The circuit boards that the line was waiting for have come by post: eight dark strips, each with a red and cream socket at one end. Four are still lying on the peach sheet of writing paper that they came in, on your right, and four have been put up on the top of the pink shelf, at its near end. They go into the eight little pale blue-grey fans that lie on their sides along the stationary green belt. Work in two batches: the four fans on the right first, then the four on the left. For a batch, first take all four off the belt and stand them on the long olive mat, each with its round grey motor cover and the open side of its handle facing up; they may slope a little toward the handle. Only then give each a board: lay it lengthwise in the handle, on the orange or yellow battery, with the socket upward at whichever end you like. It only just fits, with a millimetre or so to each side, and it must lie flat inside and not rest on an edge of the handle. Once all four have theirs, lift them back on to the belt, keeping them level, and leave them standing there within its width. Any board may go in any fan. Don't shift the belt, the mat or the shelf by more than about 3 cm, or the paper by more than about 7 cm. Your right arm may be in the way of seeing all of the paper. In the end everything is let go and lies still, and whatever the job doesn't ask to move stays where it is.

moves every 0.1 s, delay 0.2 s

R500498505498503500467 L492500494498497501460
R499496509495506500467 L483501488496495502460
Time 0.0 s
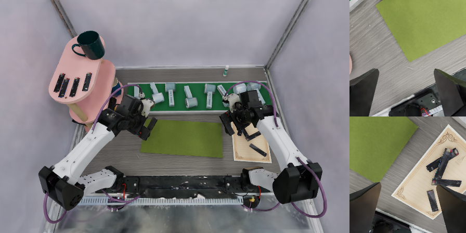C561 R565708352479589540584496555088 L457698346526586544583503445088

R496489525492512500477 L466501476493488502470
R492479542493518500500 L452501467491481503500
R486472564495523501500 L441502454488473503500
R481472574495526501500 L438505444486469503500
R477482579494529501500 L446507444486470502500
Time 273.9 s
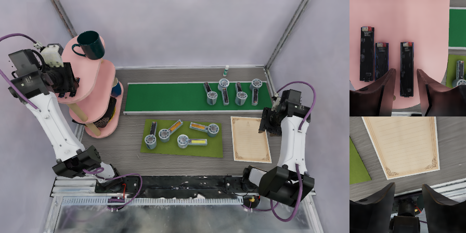C561 R596699340509594532596500471043 L396646371498562578600500503033

hold
L499501500500500500500
L499502501501500501500
L499506501
L500509501501501500500
L500508500
L500506500501501500500
L500504500
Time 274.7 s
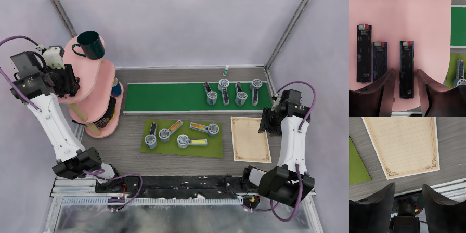C561 R596699340509594532596500471043 L396648371499563578600499502033

L500504500
L500504500
L500504500
L500504500
L500504500
L500504500
L500504500
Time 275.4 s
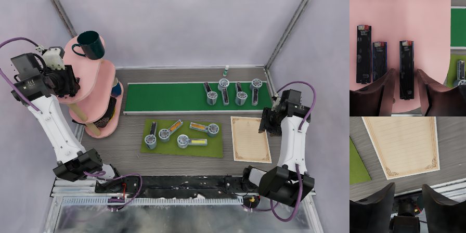C561 R596699340509594532596500471043 L396648371499562579600500501033

L500504499
L500504499
L500504499
L500504499
L501504499
L500504499
L500504499
L500504499
L500504499
L500504499
L500504499498500500476
L500504499498500500476
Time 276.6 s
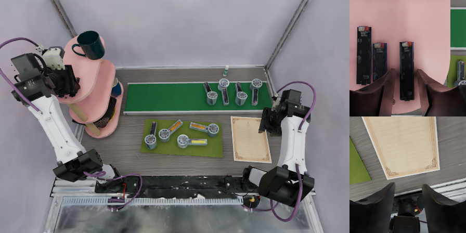C561 R596699340509594532596500471043 L396648371499561579600500501033

L500504499498499500483
L499504499498499500488
L499504499498499500488
L499503498498499500488
L500503498
L500503498497499499490
L501500497496499499490
L501498497496499499490
L501494496495499499490
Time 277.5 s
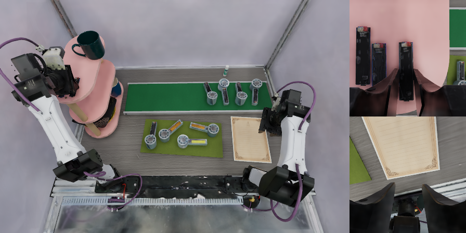C561 R596699340509594532596500471043 L396648371500561579600499500022

L500490495496498499490
L502484494497497500490
L505478494499495502490
L520474493501493504490
L533471493503492505490
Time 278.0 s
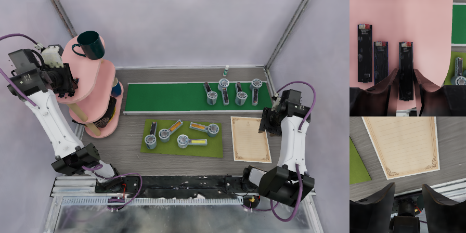C561 R596699340509594532596500471043 L396647371500566575600498502022

L553474488506492504490
L564474482509491503490
L571477484513495501490
L569479493516498498490
L563491516516502496490
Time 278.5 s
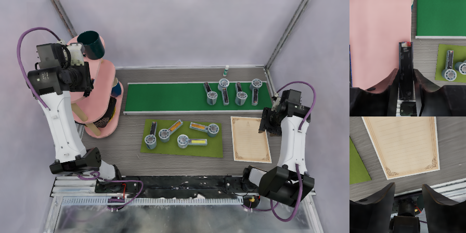C561 R596699340509594532596500471043 L412646369498571571600502501022

L562501537516506494490
L559512554515509494490
L558516562515511494490
L560518563516513493490
L564521561516514492490
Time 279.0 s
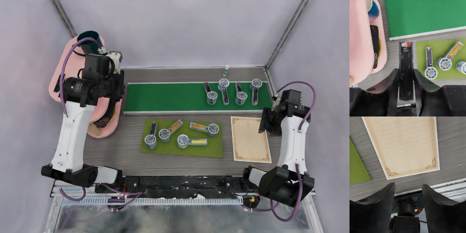C561 R596699340509594532596500471043 L443655369510570571599503484022

L569525552516517492490
L572525545516518491490
L574527535517520491490
L575529529516521490490
L573531519516521490490
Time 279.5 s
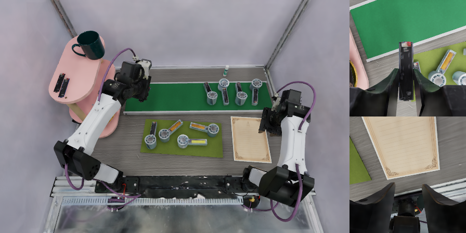C561 R596699340509594532596500471043 L464678382523570568594502466022

L573531514515521489490
L569533504515521489490
L566533497514521489490
L556528491513519489490
L548522490512516490490
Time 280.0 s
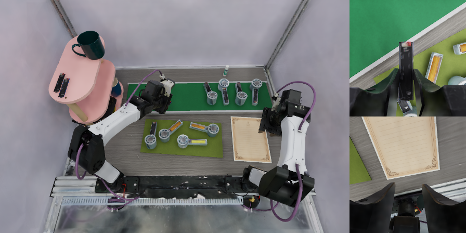C561 R596699340509594532596500471043 L486706379540569560583501444022

L537509495511512489490
L529501499511508490490
L522494504510505490490
L518492505510504490490
L516491506509503491490
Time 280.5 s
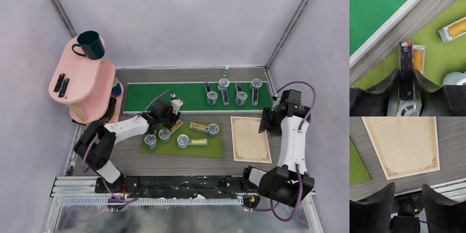C561 R596699340509594532596500471043 L494724370549569553573501432022

L515491506508503491490
L516487507507503492490
L515487506506502493490
L515486506505502493490
L514486506505502494490
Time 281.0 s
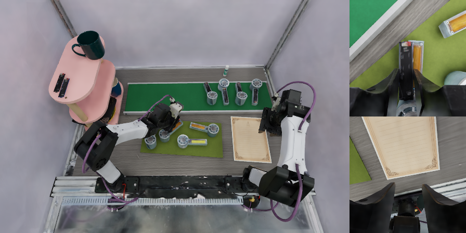C561 R596699340509594532596500471043 L494728368551567554572501431022

L514486507505502494490
L514486507505502494490
L514486507505502494490
L514485507505502494490
L512486507504502494490
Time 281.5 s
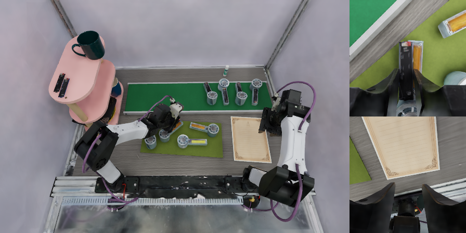C561 R596699340509594532596500471043 L494728368551566554572501431022

L510487507504501495490
L508489506503501496490
L505492505502500497490
L504494503
L502495503
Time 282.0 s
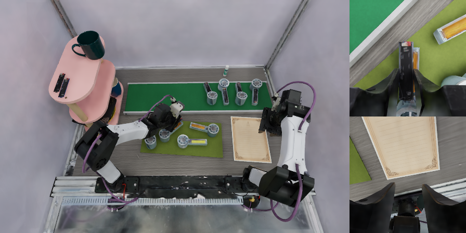C561 R596699340509594532596500471043 L497726369555563555571500429022

L502496502
L501497502
L500498501
hold
hold
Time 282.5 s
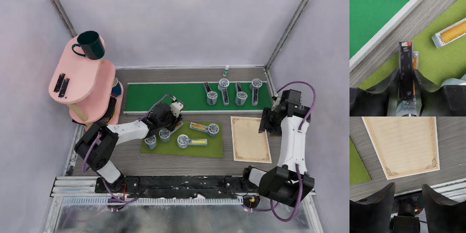C561 R596699340509594532596500471043 L498725370556561556571500429022

hold
L500501499500500500490
L501502498500501500490
L501504495
L501506493500503500490
L500507492
L498508490
L495510489
L494510488
L494507489
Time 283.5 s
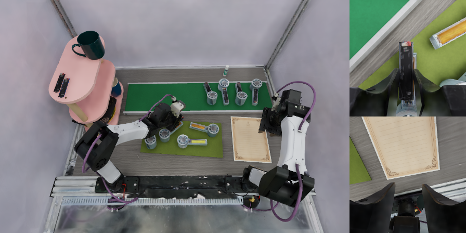C561 R596699340509594532596500471043 L498725369557560556570500428022

L494504490
L494502491
L494501492
L496500493
L497500494
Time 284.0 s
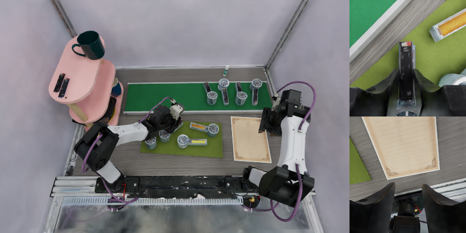C561 R596699340509594532596500471043 L497727367557562555570500428022

L497500495
L497500495
L497500495
L497500495
L499500497
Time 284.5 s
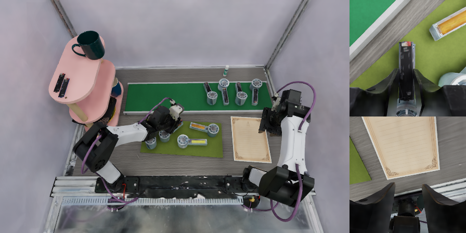C561 R596699340509594532596500471043 L497727367557561555569500428022

hold
hold
hold
hold
hold
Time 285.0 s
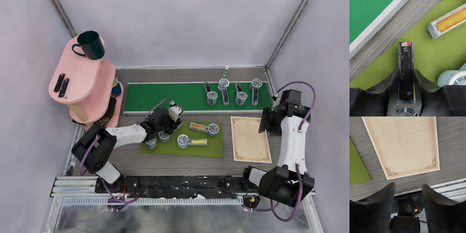C561 R596699340509594532596500471043 L496727365558561555569500428022

L499501499499501501490
L499501498499502501490
L499501499
L497501499
L497501500
L497501500
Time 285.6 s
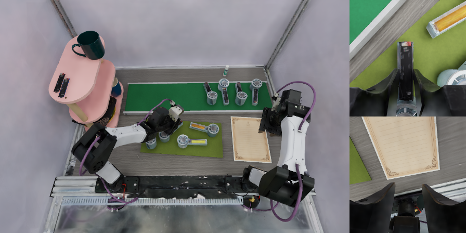C561 R596699340509594532596500471043 L497727365559561554568500426022

L497501499
L497501499
L497501500
L497501500
L497501500
L498500501
L498499501
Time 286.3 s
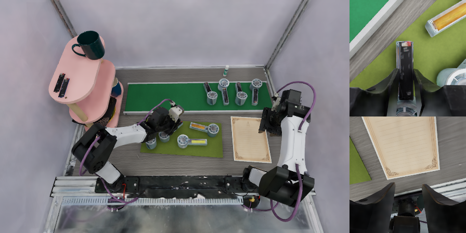C561 R596699340509594532596500471043 L497727365559561553567500425022

L498500501
hold
hold
hold
hold
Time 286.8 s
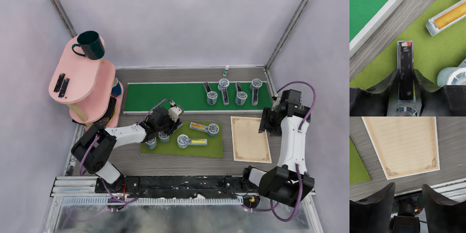C561 R596699340509594532596500471043 L496727365559561553567500426022

hold
hold
L499500502
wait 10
L501498500
L500497500
L500497500
L500497500
L500497500
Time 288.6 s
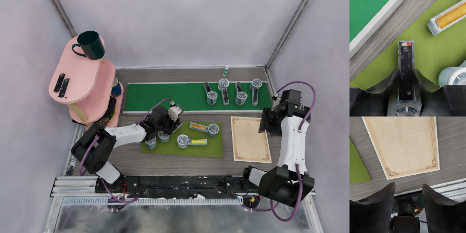C561 R596699340509594532596500471043 L495727365558562553567500426022

L500497500
L500498500
L500498500
L500498500
L500498500
L500498500
L500498500
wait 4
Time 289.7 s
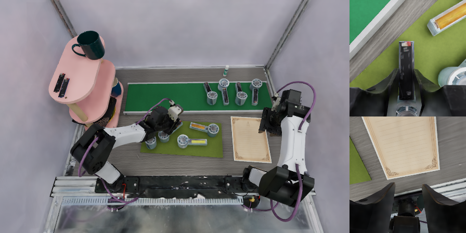C561 R596699340509594532596500471043 L495727365558562553567500426022

L500500500500501500514
L500500500500501500512
L500500500500501500510
hold
hold
hold
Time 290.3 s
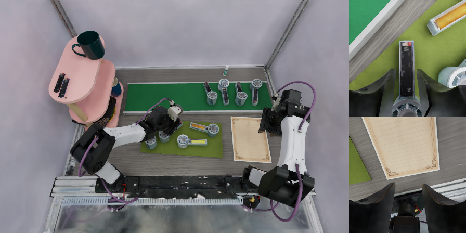C561 R596699340509594532596500471043 L495727365559562553567500426033

hold
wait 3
L499499499
L498498497499500501500
L495492495
L492486492498500502500
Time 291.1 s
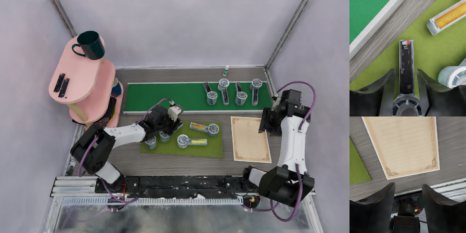C561 R596699340509594532596500471043 L495727365559562552566500425033

L489474494497498502500
L486466497497496503500
L479456505497491503500
L472452510496487504500
L461449517495482505500
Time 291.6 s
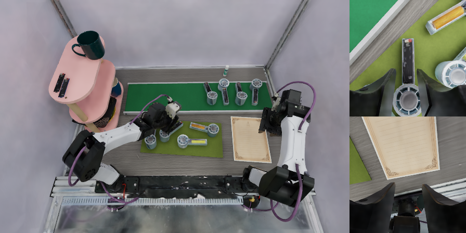C561 R596699340509594532596500471043 L493716364558562553567500426033

L455446521494478505500
L447446517494475505500
L443447512494474504500
L438448501494473504500
L436448496494473504500
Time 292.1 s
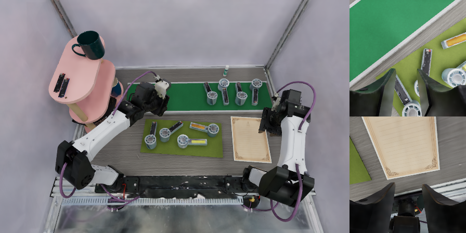C561 R596699340509594532596500471043 L483692374549560563579501438033

L434449487494473503500
L434451480494473503500
L433456470493473503500
L434458464493473503500
L439465462492477502500
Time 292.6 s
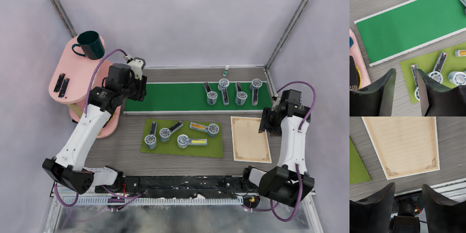C561 R596699340509594532596500471043 L458662375526559576594501467033

L444470462492482501500
L446481473490488501500
L449489484489494500500
L443498501489500500500
L439506513489505499500
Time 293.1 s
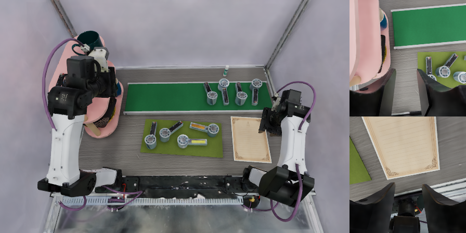C561 R596699340509594532596500471043 L434641364506558582600500493033

L430508514493507498500
L426506512497507498500
L433501501502506499500
L442497496505506501500
L461501496505505501500
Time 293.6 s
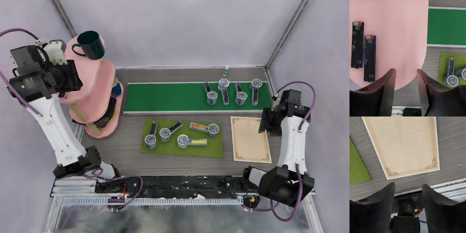C561 R596699340509594532596500471043 L400638366497562579600500504033

L473504498504504501500
L488511503502505499500
L494515506501504499500
L499516507501504499500
L500515507502503500500
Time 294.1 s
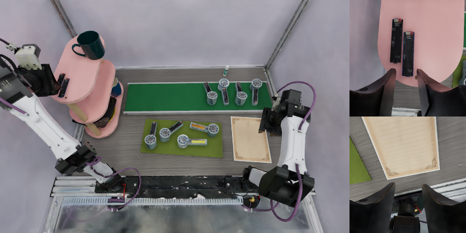C561 R596699340509594532596500471043 L385638362495558581600501505033

L499513507502503500500
L498514508
L497512508501502499500
L498512507
L498508507
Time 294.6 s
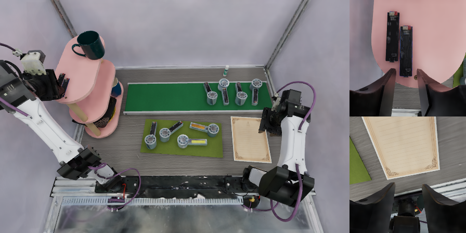C561 R596699340509594532596500471043 L386643362497559581600500504033

L498506506
L499504506
L499504506
L499504506
L499505506
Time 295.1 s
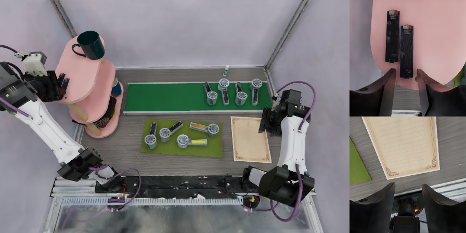C561 R596699340509594532596500471043 L386645362497558581600501503033

L499505505
L499504504
L500502503
L500501502
L499501502
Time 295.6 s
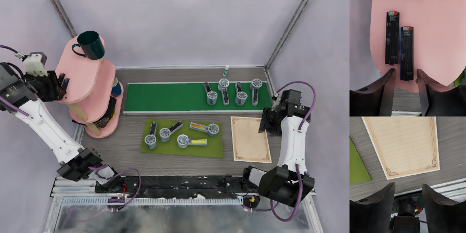C561 R596699340509594532596500471043 L385645363498558581600500503033

L500502501
L500502501
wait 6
L500500500
L499501501501500501500
L500504501
L500508500
L502506498500500501500
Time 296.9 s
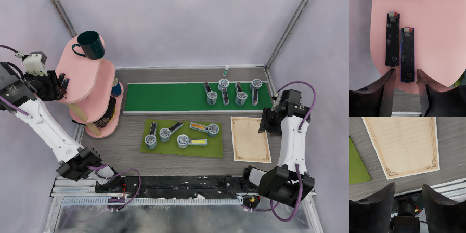C561 R596699340509594532596500471043 L385646364498558581600499502033

L504503496
L504504496
L503504497
L503504496
L503504496
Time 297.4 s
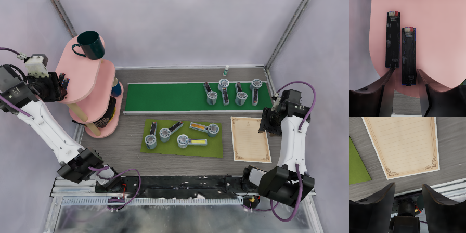C561 R596699340509594532596500471043 L385648364498557582600500502033

L503504496
L503504496
L503504496
L503504496
L502504497
L501504497
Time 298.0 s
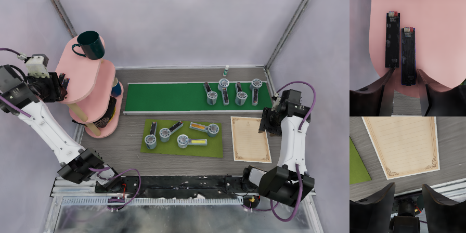C561 R596699340509594532596500471043 L385648364498557582600501502033

L501504497
L500504497
L500503497
L500503497
L500503497
L500503497
L501503497498500498476
L501503498498500498476
L499503498498500499483
L499502500499500500488
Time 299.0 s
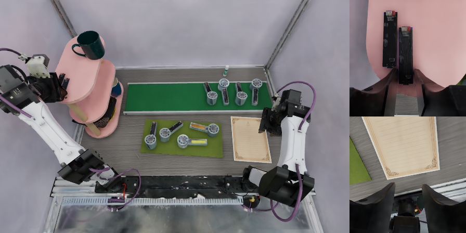C561 R596699340509594532596500471043 L386648364499557582600500501024

L498502500499500500488
L498502501499500500488
L499502500
L499502500499500499490
L499499500
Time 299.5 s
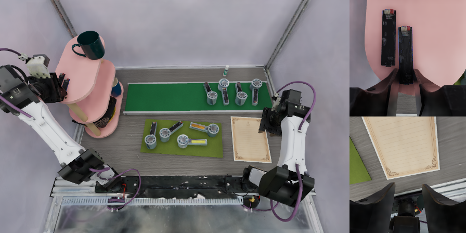C561 R596699340509594532596500471043 L386648364499558582600499502022

L500496499498500499490
L500492499498500498490
L500488499
L502483499499498501490
L504478501500496504490
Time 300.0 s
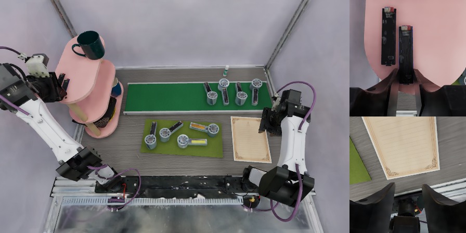C561 R596699340509594532596500471043 L386648363501561579600497502022

L516474504501494506490
L528472509503493507490
L546473510505492507490
L557473508508491507490
L570473502512493505490
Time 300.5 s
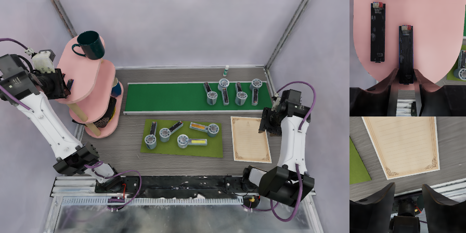C561 R596699340509594532596500471043 L391647363499568573600498504022

L574474500516494503490
L572480508517502500490
L571485519517508498490
L570495534514519497490
L573503545511527497490
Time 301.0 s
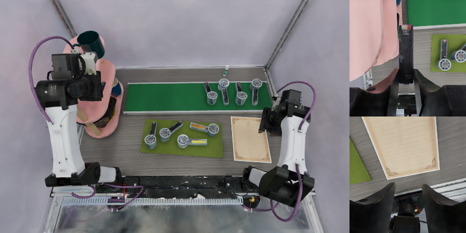C561 R596699340509594532596500471043 L426648359502572570600505493022

L573511553509535496490
L574516558508540496490
L577521555508545495490
L581521550510548493490
L586522541511550490490
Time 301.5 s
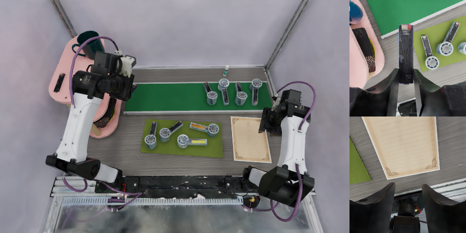C561 R596699340509594532596500471043 L448659367520578560593505463022

L587523536512550487490
L587524529512550485490
L588526524512550482490
L588528516513550479490
L588529510513549477490
